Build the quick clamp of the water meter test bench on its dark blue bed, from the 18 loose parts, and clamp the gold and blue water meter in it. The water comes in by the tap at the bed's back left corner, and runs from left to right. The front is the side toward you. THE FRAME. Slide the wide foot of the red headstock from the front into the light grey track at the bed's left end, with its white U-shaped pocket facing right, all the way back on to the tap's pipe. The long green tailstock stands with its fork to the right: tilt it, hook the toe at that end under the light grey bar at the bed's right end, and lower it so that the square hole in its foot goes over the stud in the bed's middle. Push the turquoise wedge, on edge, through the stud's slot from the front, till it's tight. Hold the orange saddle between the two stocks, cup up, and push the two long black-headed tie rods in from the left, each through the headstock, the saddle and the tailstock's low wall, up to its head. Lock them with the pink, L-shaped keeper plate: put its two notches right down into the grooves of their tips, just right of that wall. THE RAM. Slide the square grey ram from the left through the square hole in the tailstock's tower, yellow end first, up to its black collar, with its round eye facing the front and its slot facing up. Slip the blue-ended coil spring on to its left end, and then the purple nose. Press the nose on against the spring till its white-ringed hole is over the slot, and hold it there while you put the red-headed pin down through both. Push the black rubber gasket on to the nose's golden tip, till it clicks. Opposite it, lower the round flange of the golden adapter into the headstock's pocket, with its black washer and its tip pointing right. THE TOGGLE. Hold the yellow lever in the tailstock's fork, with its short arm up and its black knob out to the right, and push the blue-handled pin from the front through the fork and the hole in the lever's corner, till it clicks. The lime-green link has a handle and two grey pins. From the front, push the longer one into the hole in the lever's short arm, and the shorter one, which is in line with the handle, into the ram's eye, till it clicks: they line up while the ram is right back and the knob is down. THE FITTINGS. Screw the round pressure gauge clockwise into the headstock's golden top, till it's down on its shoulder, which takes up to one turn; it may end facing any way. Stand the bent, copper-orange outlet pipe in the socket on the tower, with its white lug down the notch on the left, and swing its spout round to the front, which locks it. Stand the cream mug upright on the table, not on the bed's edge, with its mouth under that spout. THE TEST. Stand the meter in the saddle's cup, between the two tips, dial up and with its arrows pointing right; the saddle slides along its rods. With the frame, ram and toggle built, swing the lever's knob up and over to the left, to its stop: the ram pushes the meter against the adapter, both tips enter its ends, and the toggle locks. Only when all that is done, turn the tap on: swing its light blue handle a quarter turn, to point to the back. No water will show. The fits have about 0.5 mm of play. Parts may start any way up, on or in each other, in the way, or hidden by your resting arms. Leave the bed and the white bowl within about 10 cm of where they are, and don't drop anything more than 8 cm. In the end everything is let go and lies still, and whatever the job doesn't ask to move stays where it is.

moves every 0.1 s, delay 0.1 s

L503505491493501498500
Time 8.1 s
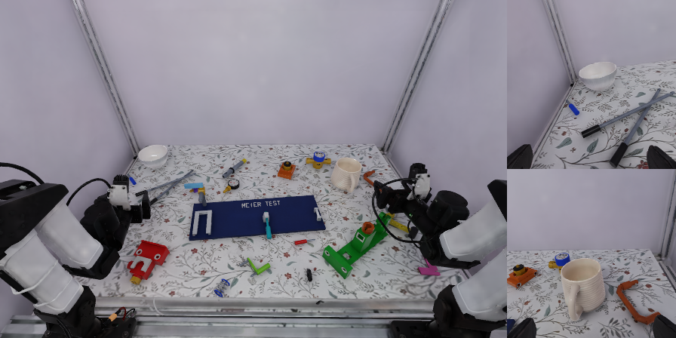C539 R602624386485505599599507515090 L402631383484509598597521514090

L506509483487503497500
L509511471480504496500
L510518461474505496500
L510536455464506497500
L510550452457506498500
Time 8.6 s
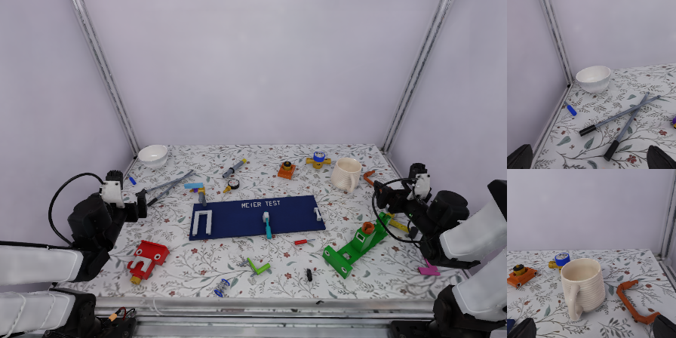C539 R602624386485505599599507515090 L405623377488514598598518510090

L511553450454506498500
L513548446454507498500
L512545443455507498500
L511544442456507498500
L509542442458506498500
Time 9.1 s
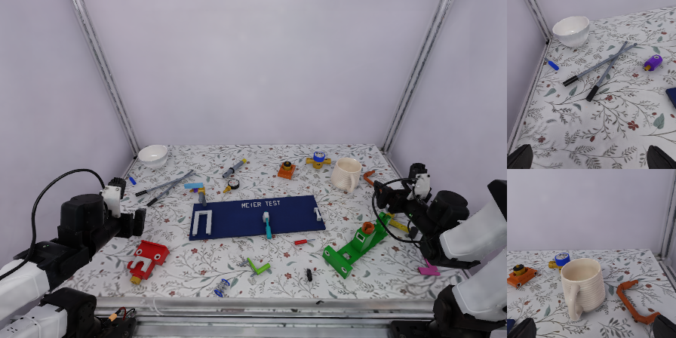C539 R602624386485505599599507515090 L409629363497549587599516495090

L510539442460506498500
L510531443463505497500
L510526447466505497500
L506521459474503498500
L505519463476503498500
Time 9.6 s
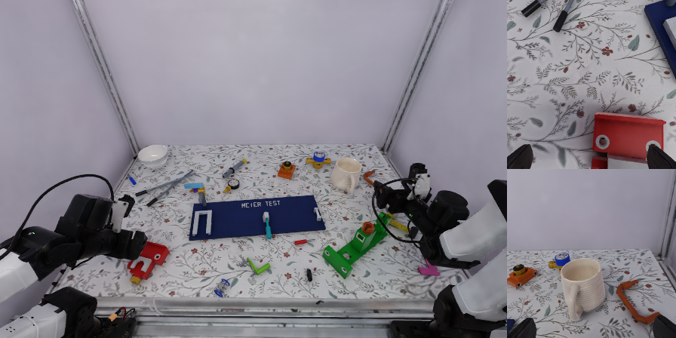C539 R602624386485505599599507515090 L414639346504580560598509481090

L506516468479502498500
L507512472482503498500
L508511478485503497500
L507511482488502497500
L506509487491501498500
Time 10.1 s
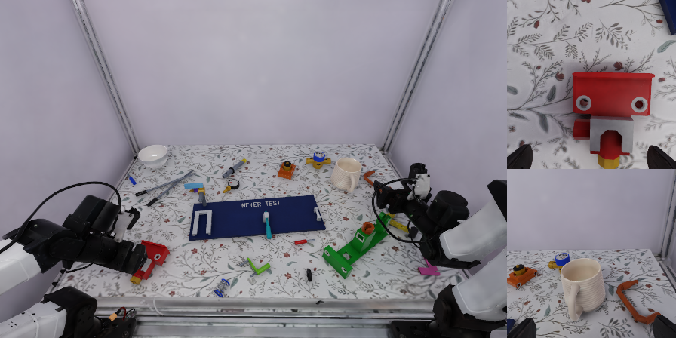C539 R602624386485505599599507515090 L416644337507591542597504475090

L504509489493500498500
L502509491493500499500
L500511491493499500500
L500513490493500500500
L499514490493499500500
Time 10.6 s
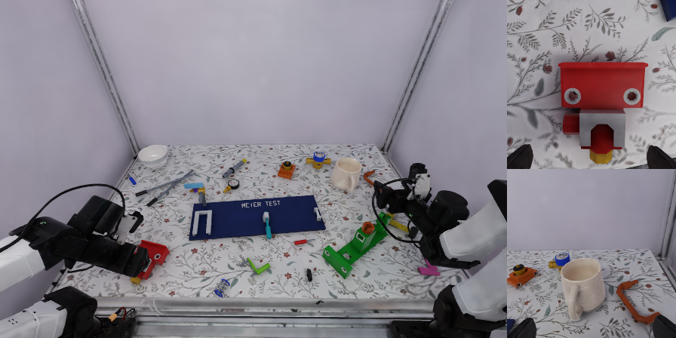C539 R602624386485505599599507515090 L417646335509593536596501473090

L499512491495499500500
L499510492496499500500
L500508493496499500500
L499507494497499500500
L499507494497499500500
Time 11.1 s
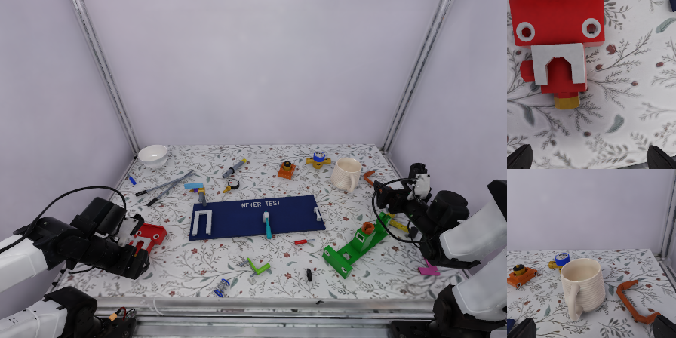C539 R602624386485505599599507515090 L417648334509594534596501474090

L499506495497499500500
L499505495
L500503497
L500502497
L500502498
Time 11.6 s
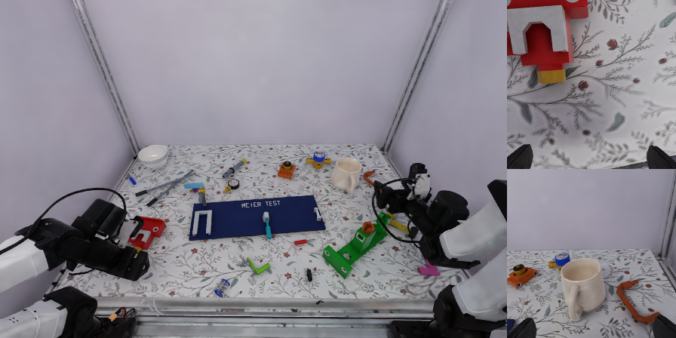C539 R602624386485505599599507515090 L417649333508594532597500474090

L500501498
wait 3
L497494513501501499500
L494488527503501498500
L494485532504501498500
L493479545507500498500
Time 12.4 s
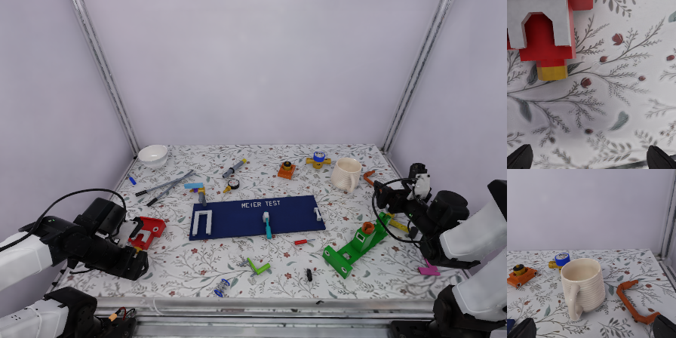C539 R602624386485505599599507515090 L415650334508596528597499477090

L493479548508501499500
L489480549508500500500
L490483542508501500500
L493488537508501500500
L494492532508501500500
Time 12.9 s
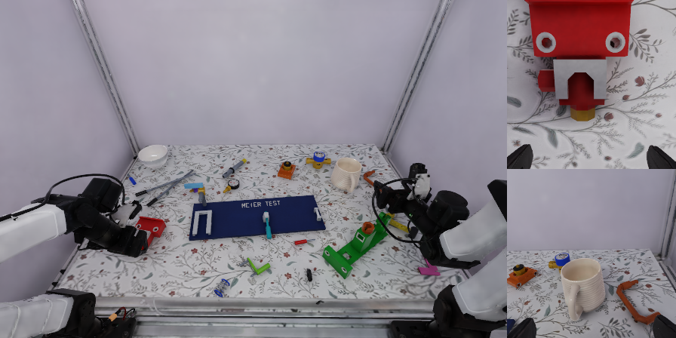C539 R602624386485505599599507515090 L412647346507596528598499480090

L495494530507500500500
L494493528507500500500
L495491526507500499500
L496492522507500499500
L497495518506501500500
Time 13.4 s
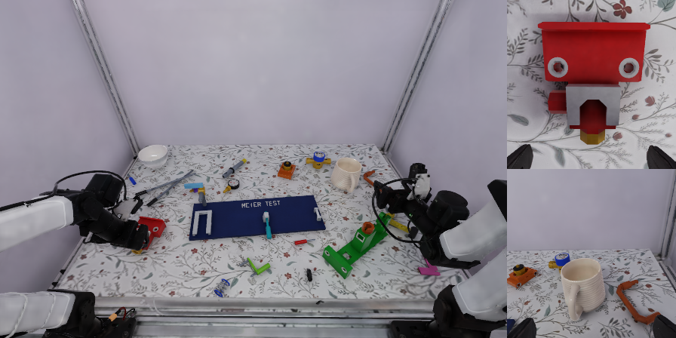C539 R602624386485505599599507515090 L410649351506596528598499482090

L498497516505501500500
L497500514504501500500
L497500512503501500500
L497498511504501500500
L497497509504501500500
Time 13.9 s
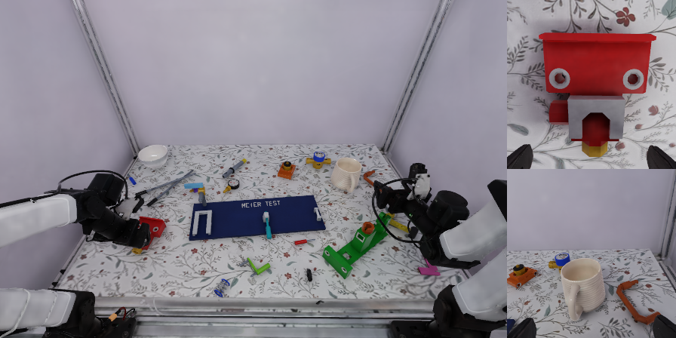C539 R602624386485505599599507515090 L410651353507596528598499482090

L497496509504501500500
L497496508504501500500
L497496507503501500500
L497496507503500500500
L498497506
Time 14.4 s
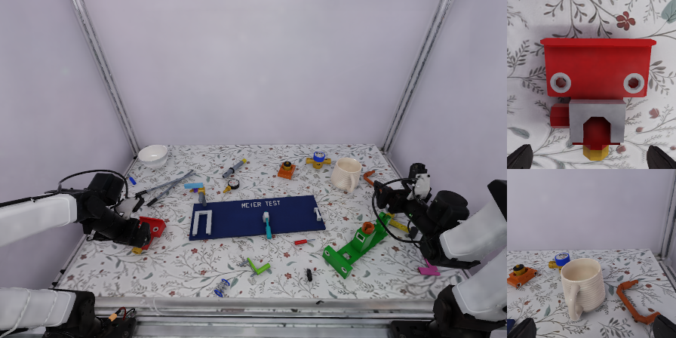C539 R602624386485505599599507515090 L410650354507595530598499481090

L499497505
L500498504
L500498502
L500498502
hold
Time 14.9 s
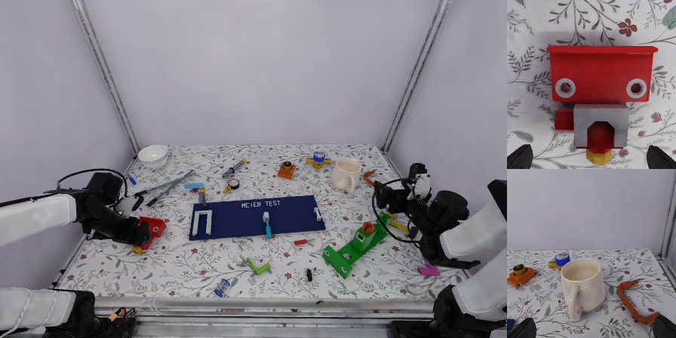C539 R602624386485505599599507515090 L409650355507595531598499481090

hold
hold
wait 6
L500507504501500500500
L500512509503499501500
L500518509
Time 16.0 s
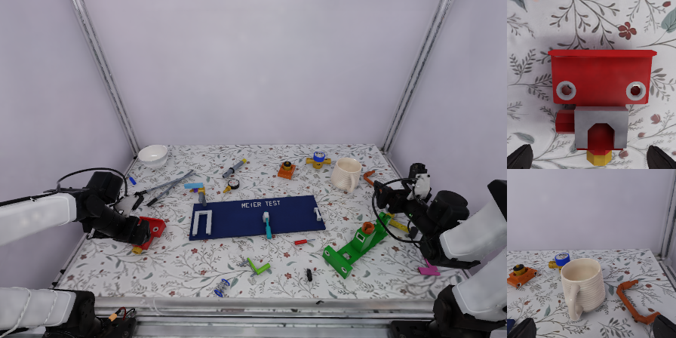C539 R602624386485505599599507515090 L409650356507595532598499481090

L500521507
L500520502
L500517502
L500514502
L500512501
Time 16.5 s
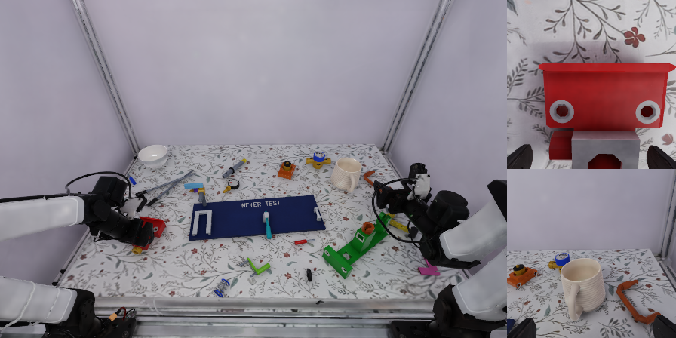C539 R602624386485505599599507515090 L410655359507594534598499481090

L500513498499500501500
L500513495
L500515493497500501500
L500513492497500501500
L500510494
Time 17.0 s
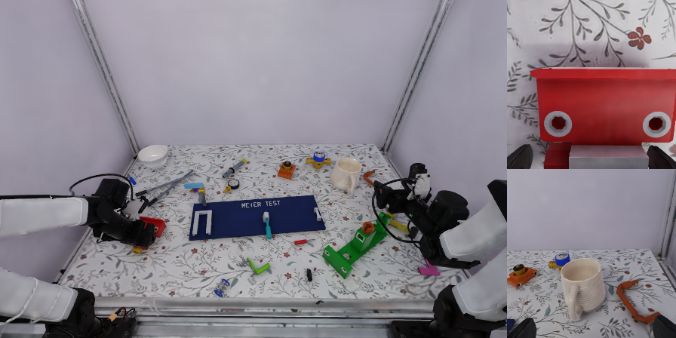C539 R602624386485505599599507515090 L410658360507594533598499481090

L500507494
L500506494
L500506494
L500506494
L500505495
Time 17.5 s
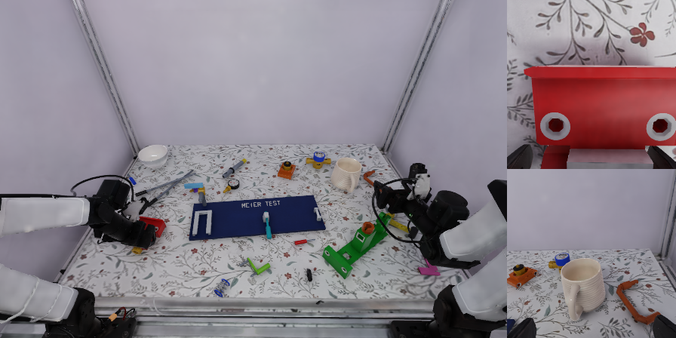C539 R602624386485505599599507515090 L410659359507594532598499481090

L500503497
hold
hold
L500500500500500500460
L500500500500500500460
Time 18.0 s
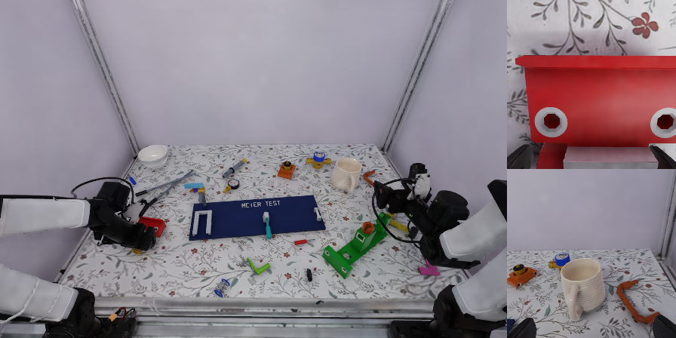C539 R602624386485505599599507515090 L410660358507595532598499481083

L500500500500500500460
L500500500500500500460
L500500499500500500460
L500500500500500500460
R500487499499501499500 L506490496498501500490
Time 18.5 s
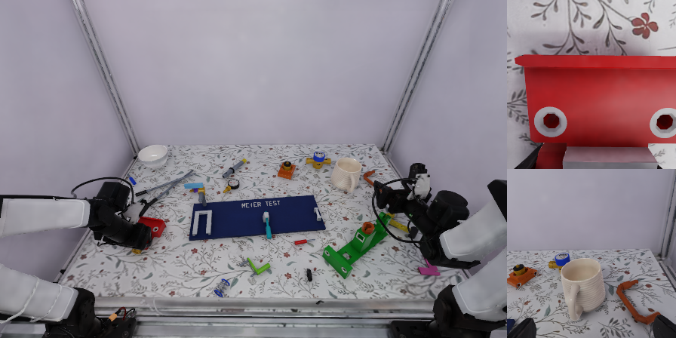C539 R602624386485505599599507515090 L410660358507595532598499481064

R500474498497501499500 L512479492496501500490
R497451496497501497500 L530468489495506499490
R495434496498502496500 L544458489495511498490
R492443495494502494460 L548457495498512498490
R490465493488501494460 L545462496498511498490
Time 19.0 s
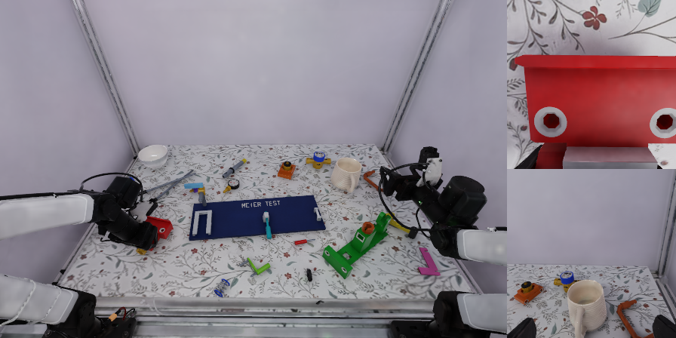C539 R601605384485499599599505515083 L419654355509596526596499472064

R490483492484502493468 L539468494497509498490
R495497494485502494493 L525477495498505498490
R492489491489502493500 L527479496498505498490
R489480488492501491500 L531480496497507498490
R484467485494500490500 L540476496497510497490
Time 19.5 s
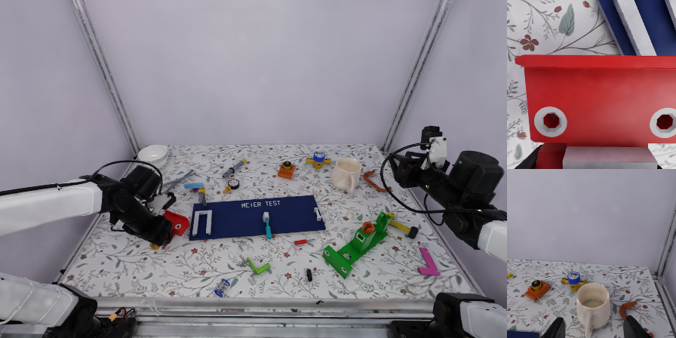C539 R596595381484511598599502516045 L432646352513597521591497460064

R489467488497501491500 L534478499499508497490
R489470486496501490500 L533478498499507496490
R487476484494502488500 L534479496498508497490
R481472480493500486500 L541477496497510497490
R487473483496501488500 L535479498498509496490
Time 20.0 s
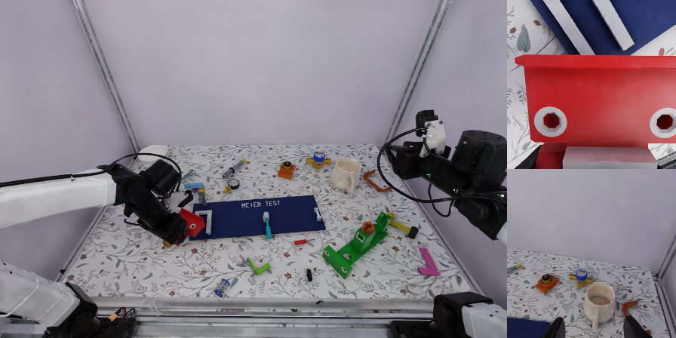C539 R588584377481518596598494521045 L444641351515597517586496448064

R489475481497502486500 L535479497498509496490
R487480480496502484500 L535479494497509496490
R481476476495501482500 L543477494497511496490
R488478482497501486500 L536480495498509496490
R492483485497503485500 L535480494497509496490
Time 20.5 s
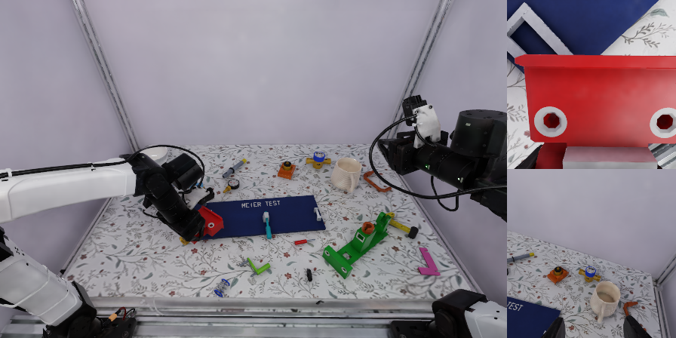C539 R576573369477524594594481528045 L458636349518598512577494437064

R492491485496503483500 L535479493496510496490
R485487481497502481500 L542477493496512496490
R480483479499500480500 L549475492496514495490
R485485480500502479500 L549476489496515496490
R489488481500502479500 L546476490496515496490
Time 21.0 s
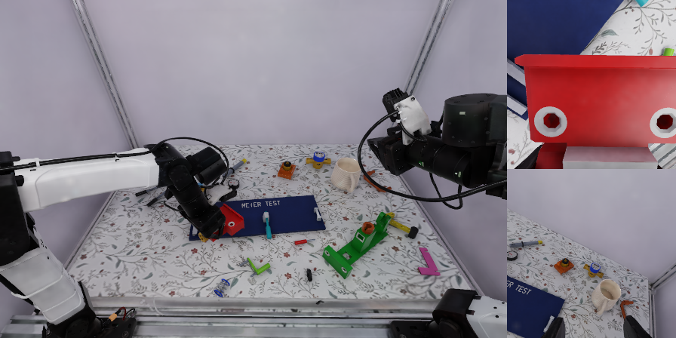C539 R566568362477531592588466534045 L472631348521598507569490428064

R488488480502502478500 L545477489496515497490
R486489480503501476500 L544477489495515497490
R490491484503502479500 L535480490496513497490
R488493484504501477500 L531481490496512497490
R487494482506501476500 L526482490497511497490
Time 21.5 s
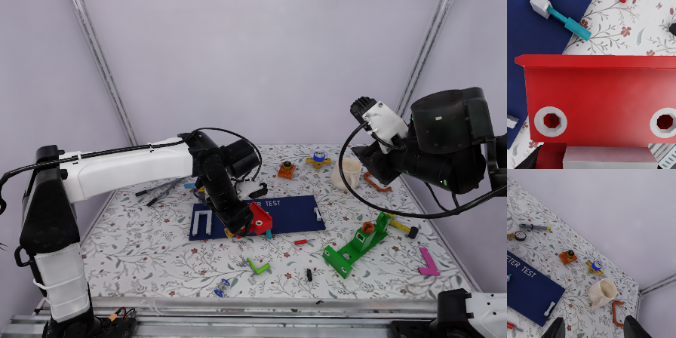C539 R554566353477537590575447540045 L489627346523597501557487419064

R481495479508499473500 L527481493497509496490
R476497477509497472500 L527482495498508495490
R477500480511497472500 L517485495498506496490
R477500482512497474500 L510487494498505497490
R488496489511499481500 L505489494498505497490
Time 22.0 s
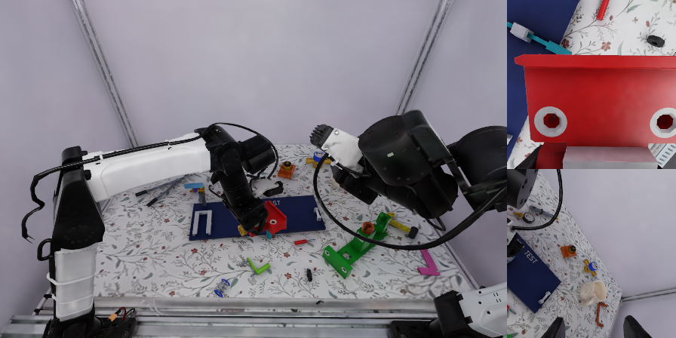C539 R541569344479538590552426543045 L498624346524597498552486416064

R487498490512499483500 L504488495499504497490
R485500489513499484500 L505489496499504496490
R487499490512499486500 L505489496499503496490
R481508488512498484500 L505489497499503496490
R481514490513498483500 L504492498499502497490
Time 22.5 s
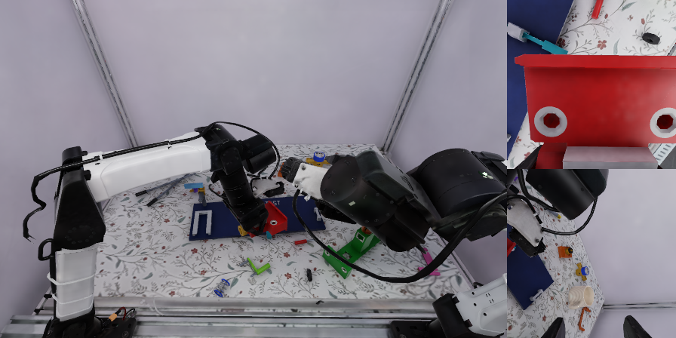C539 R532572338479533592532414539045 L498623345524597497550484415064

R484514491513499485500 L502495498
R482521490513498485500 L500498499
R481523491513498486500
R480527491513497486500
R480530492513497488500
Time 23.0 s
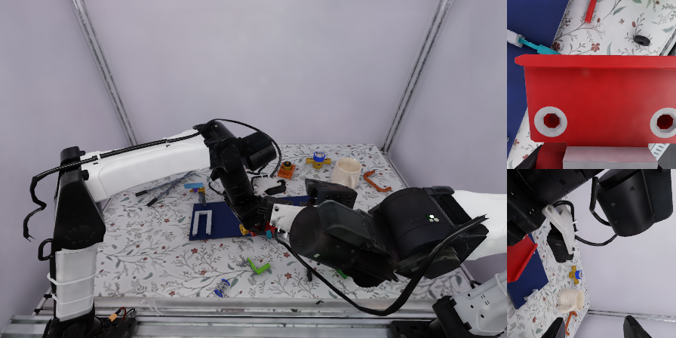C539 R524583333478528593514406532045 L499621344526596495548483414064

R482532494512498490500
R483532495512498492500
R487521497510499495500
R489523499509500497500
R491523500508501498500
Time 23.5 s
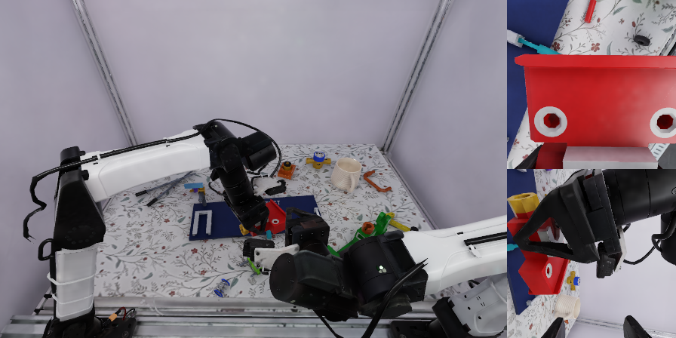C539 R517598330476524594498403524045 L499621344526596495548483414064

R492526501508501498500
R495520501507501498500
R497514501506501500500
R498509502505502502500
R499510503505503502500
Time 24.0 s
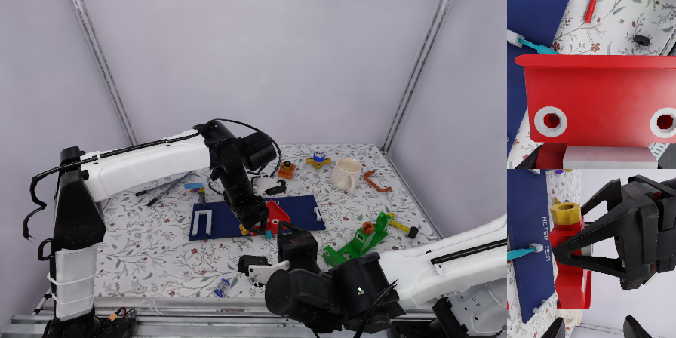C539 R514609331474521594496402520045 L499621344526596495548483414064

R501511503505503500500
R503510503504503499500
R504506503504503499500
R504505503504503499500
R505507503504503498500
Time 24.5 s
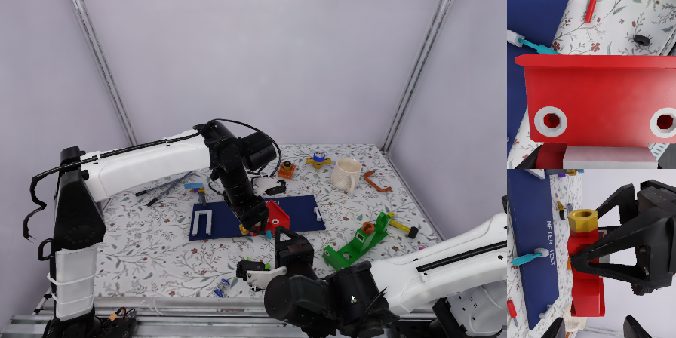C539 R513614331473520594497402520045 L499621344526596495548483414064

R506509503504503497500
R506507503504503498500
R505504503504504498500
R505501503504504498500
R505499503503504498500
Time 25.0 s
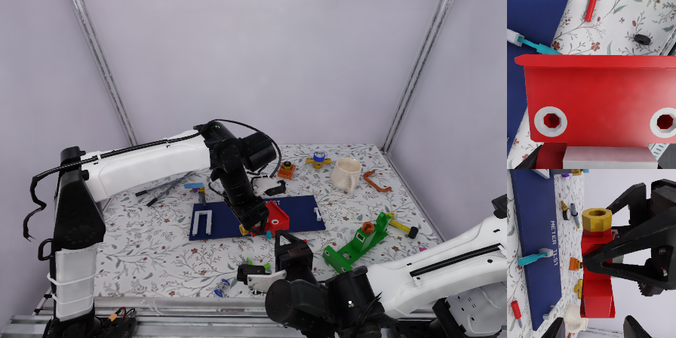C539 R513617331473520594496402519045 L499622344526596495548483414064

R505497502503504499500
R505496502503504499500
R505496503503504499500
R504496502503503499500
R502496502502502500500
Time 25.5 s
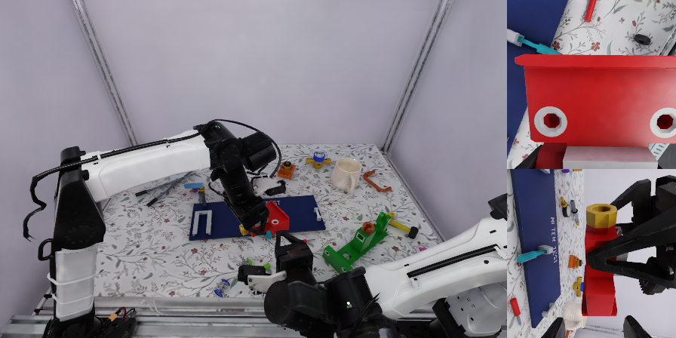C539 R514617331475519595495402518045 L499622344526596495548483414064

R501496501
R500497500
R499498500
R499498500
hold
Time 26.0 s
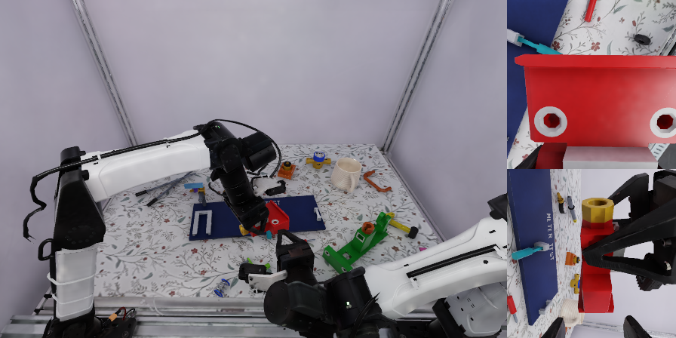C539 R515617331476517596495401516045 L499622344526596495548483414064

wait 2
R496500506
R492501512500498501500
R491502517
R491504518499497502500
R493508512499496501500
R494511509499496499500
R494512507499495499500
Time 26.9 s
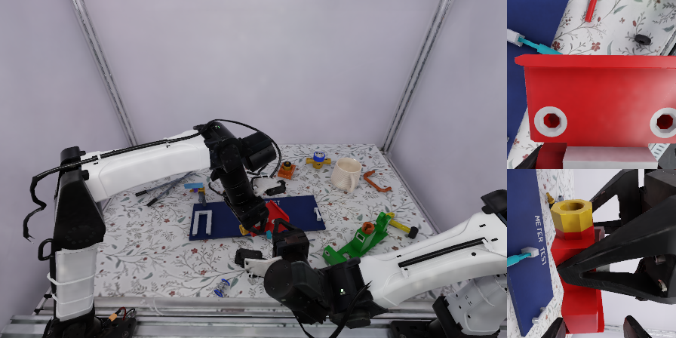C539 R513614337478515596499401515045 L499622344526597495548483414064

R494512508499496499500
R496512509498496499500 L502499497
R497512510498497499500 L503499495
R498513510498497498500 L503499495498501498490
R498513509498498498500 L504499493498502498490
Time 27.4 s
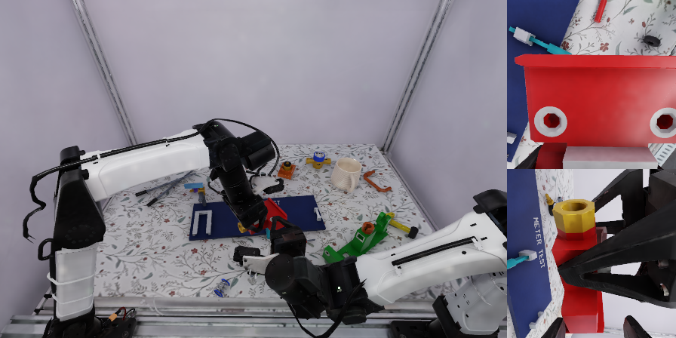C539 R512615340477514596498401514045 L498622346524597498550486415064

R499513507498498499500 L504498492497502498490
R499512506498498499500 L504498491497502498490
R499511506498497499500 L505497491497502498490
R499511506498497499500 L504497492497502498490
R499511506498498499500 L504497492497502498490
R500511506498498499500 L504497492497503498490
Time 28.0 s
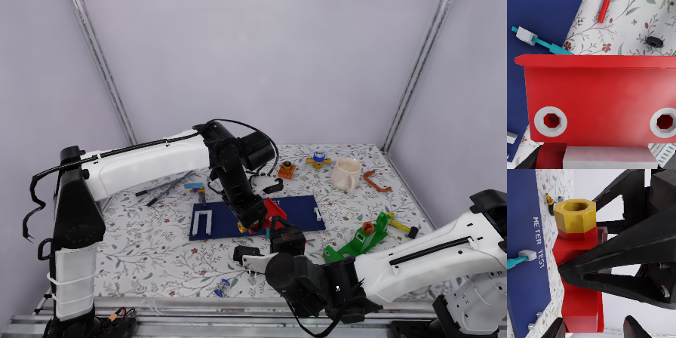C539 R512615340477514596497401514045 L497622347524597499551486415064

R500511506498498499500 L504497492497503498490
R499511505498498499500 L504497492497503498490
R499511505498498499500 L504497491497503498490
R500511505498498499500 L505497491497503498490
R500511505498498499500 L505497491497503498490
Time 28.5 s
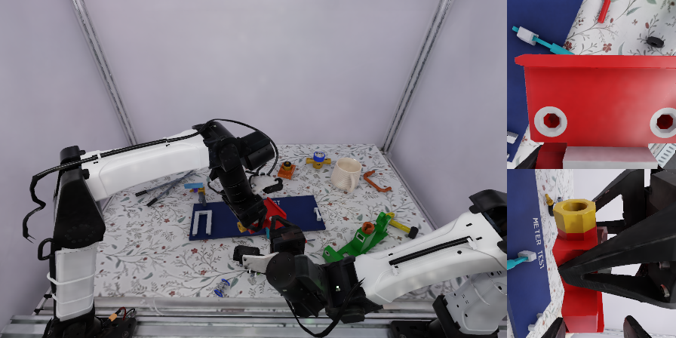C539 R512615340477514596498401514045 L497622347524597499551486415064

R500511505498498499500 L505497491497503498490
R500511505497498499500 L505497491497503498490
R500510502498498499500 L505497491497503498490
R501509499 L505497491497503498490
R501508496 L505497491497503498490
R502507494 L505497491497503498490
R502508492498498499500 L505497491497503498490
R502509491497498498500 L505497492498503498490
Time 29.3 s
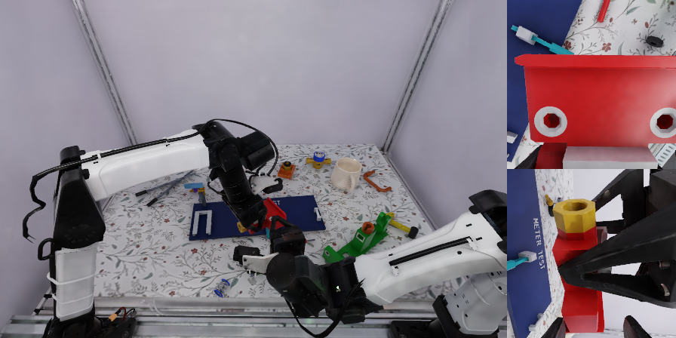C539 R512615340477514596498401514045 L497622347524597498551486415064

R502508493497498498500 L505497494499502498490
R502507496498498498500 L504497497
R501505497 L500498506503499500490
R501503497 L491501523507495503490
R500503497 L490503528508493504490
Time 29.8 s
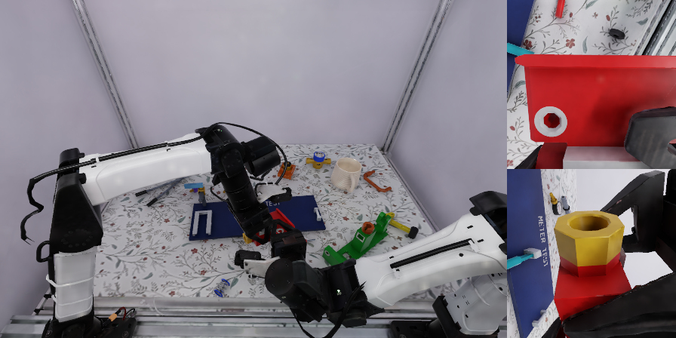C539 R512617339477515596497401515044 L501621337528595487543476413064

R500503497 L490503527508494504490
R500504496 L490504526508494504490
R501504496498498499500 L491504523508494504490
R502502497 L494505514506496504490
R501500497 L498506503504499504490
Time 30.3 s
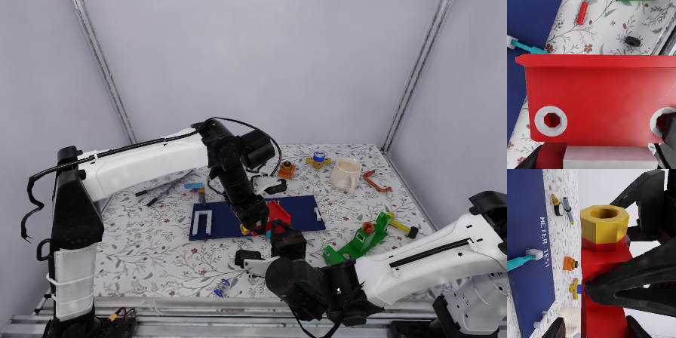C539 R512618339476516596497401516045 L500620343529595492547479414064

R501500498 L499505500502500503490
R501499498 L500505498
R500498498 L501504497
R500498499 L501504496
R500498500 L501504496
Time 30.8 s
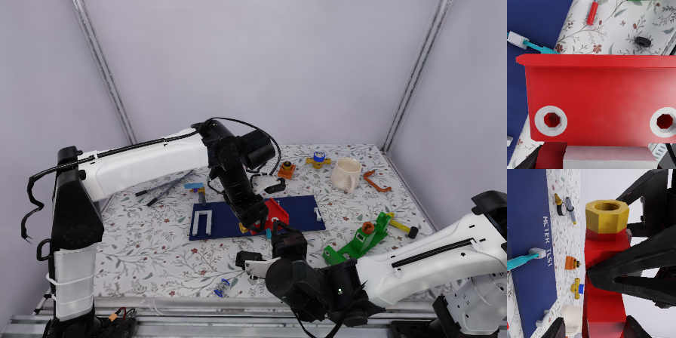C539 R513618339476517596496402517045 L499620345527596497548484414064

R500498500 L501504496
R500498500 L501504496
R500498500 L501504497
R500498501 L500504497
R500498501 L500503498
R500498501 L500503498
R499498504 L500503498
R498499506 L500503497
R497499509 L500503498
R496500509 L500503498
R498502511 L500503499
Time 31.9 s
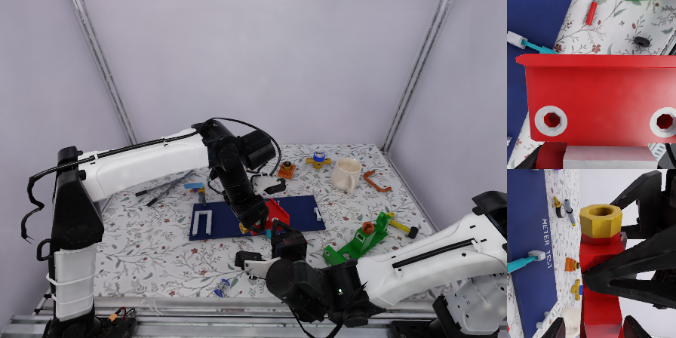C539 R512617339475517595498401517045 L499621345527596496548483414064

R499504512 L499502499
R499505510
R498505507
R498504505
R498504504
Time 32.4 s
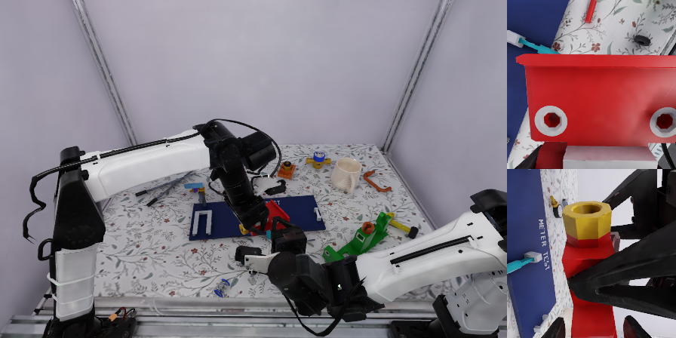C539 R512617341475516596499401517045 L499621344526596495548483414064

R498505504501500497500
R498505504501500497500
R499505504
R499506503
R499507501
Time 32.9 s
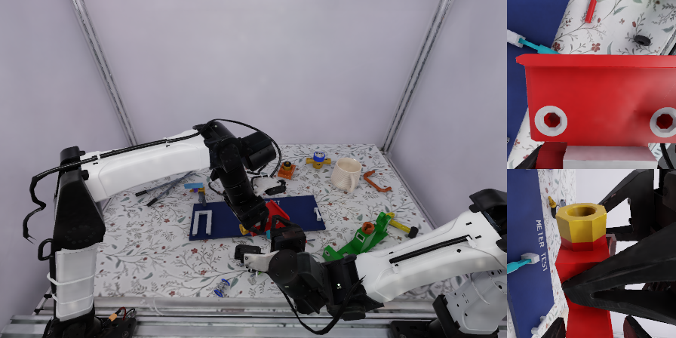C539 R512617342475516596499401516045 L499621344526596495548483414064

R499505500
R500502500
hold
hold
R500499500500500500460
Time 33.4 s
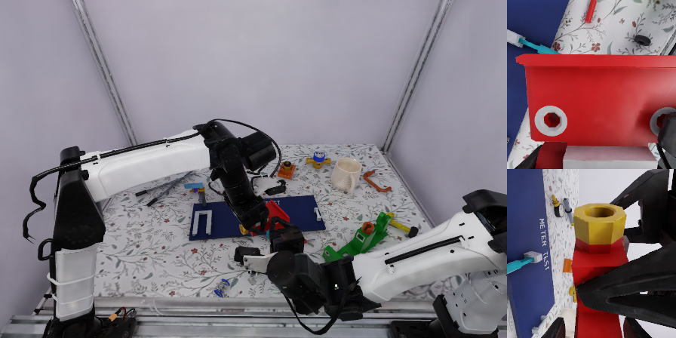C539 R512618342475516596496401516045 L499621344526596495548483414064

R500499500500500500460
R501500500500500500472
R501500500499500500473
R501500500499500500473
R501500500500500500473
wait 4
L498500498500500501514
L495501497499500502512
